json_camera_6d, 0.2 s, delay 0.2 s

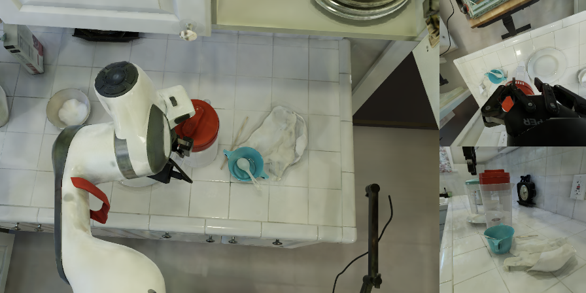R -111 6 943, 14 32 94, -93 -29 23, 56. Camera 1378, 0 -27 -96
{"arm": {"position": [-0.111, 0.006, 0.943], "rotation": [-0.345, 0.903, -0.257, -0.929, -0.289, 0.233], "gripper": 0.056}}

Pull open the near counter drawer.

{"arm": {"position": [-0.138, 0.065, 0.959], "rotation": [-0.284, 0.920, -0.270, -0.935, -0.202, 0.292], "gripper": 0.056}}
